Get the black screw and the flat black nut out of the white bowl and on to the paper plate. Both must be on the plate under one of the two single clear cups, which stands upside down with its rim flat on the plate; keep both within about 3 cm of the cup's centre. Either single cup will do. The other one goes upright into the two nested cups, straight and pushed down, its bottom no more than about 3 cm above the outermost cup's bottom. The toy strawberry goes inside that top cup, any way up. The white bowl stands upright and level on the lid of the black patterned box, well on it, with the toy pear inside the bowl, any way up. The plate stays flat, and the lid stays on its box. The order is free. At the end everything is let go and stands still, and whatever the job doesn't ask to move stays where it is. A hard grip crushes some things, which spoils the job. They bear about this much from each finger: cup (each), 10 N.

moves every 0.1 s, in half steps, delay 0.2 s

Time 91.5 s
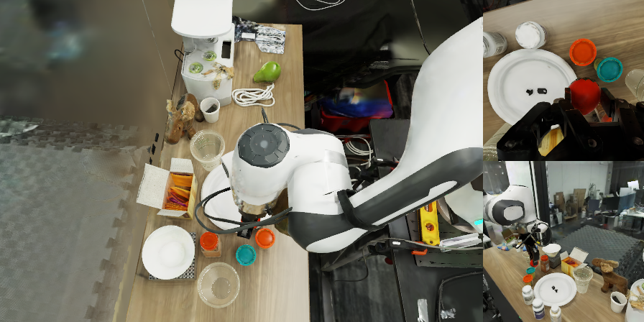C564 R505681297499600499471499404038e599544303

R447482576504480495490
R453488562505484497490
R449490567505484497490
R446494570505482497490
R442492579504480495490
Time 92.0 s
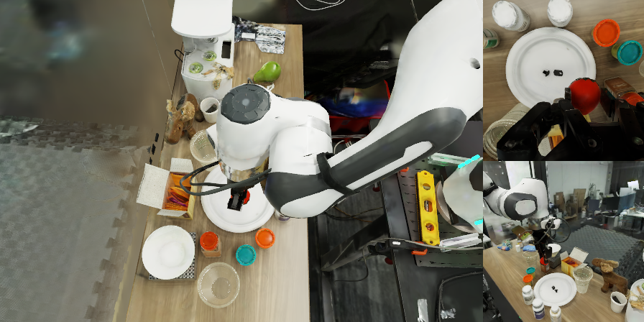C564 R499676310499600499478499402038e598545308

R449496567504484495490
R446498570504484495490
R444498570504482495490
R439498576504480495490
R446500561504484495490
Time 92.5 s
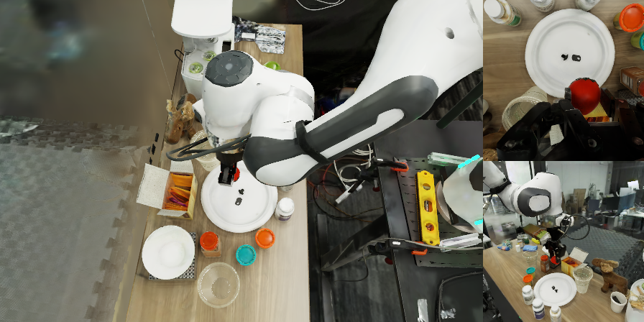C564 R493673323498600500485499401038e596546312

R445504566504484495490
R443508565504482495490
R442510566503482497490
R444510563501484496490
R450516552501486496490
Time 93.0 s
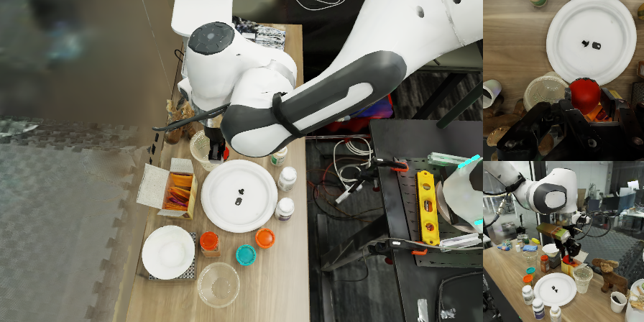C564 R486671335498600500493500400038e592550316

R456522539501488496490
R460524527501488496490
R465526518499490494490
R466524514498490496490
R467522512498492496490
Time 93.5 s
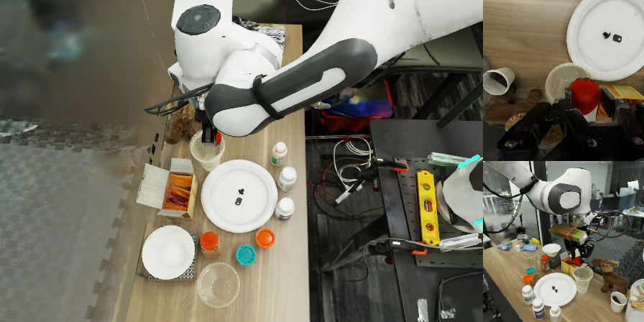C564 R481672346499600502499502400038e587554319

R470520512498492496490
R471518510498492496490
R474518507497492497490
R476516501497494497490
R478516498
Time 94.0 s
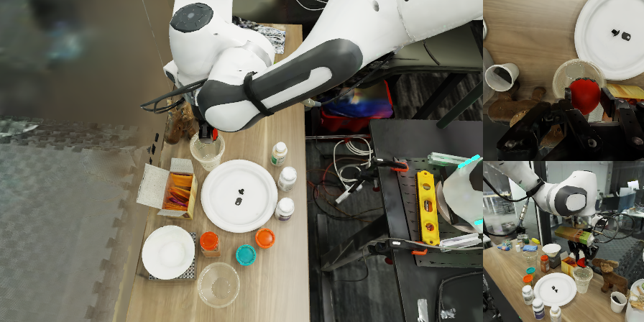C564 R479673349499600502501502400038e585557321

R479514494
R481514492
R483512492
R483512492
R484510495
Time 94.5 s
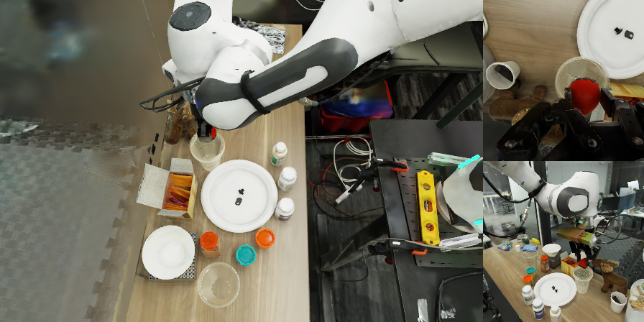C564 R478674350499600502502502400038e584558321

R486506499
R490502500
R494498501
R498496499
R501496498
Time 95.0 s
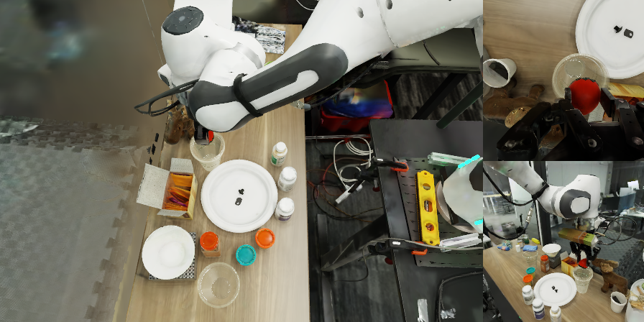C564 R476676349501600501504501400038e582561322

R504498498
R506498499
R506498499
R506498499
R506498499
R506498499
R506498499
R506498499
R506498499
R506498499
R504498498
R503498500
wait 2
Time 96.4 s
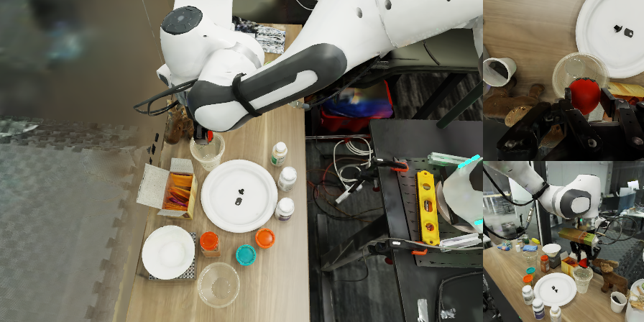C564 R476676349501600501504501400038e582561322

hold
hold
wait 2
R498530499
R498556499
R496558499
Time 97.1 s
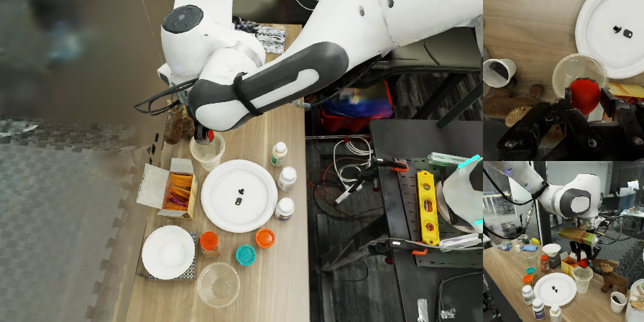C564 R477676349501600500504500400038e582561322

R492566501
R486566502
R485552503
R483550505
R483546505
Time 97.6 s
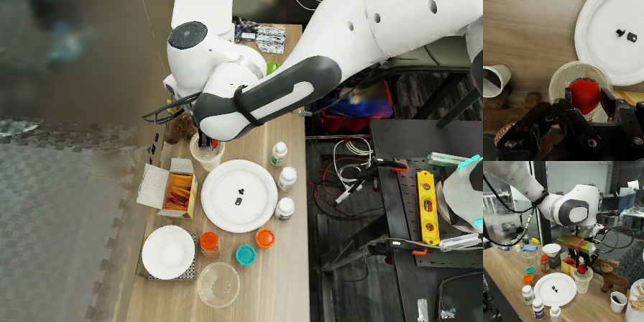C564 R478684349502600500503500400038e581563322

R482544503
R482536503
R481534505
R481532505
R479532507
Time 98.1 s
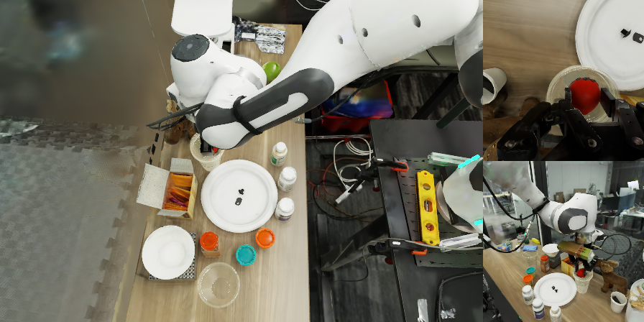C564 R479690348502600500503500400038e579566322

R479534507
R479534507
R479532507
R478526505
R478520505
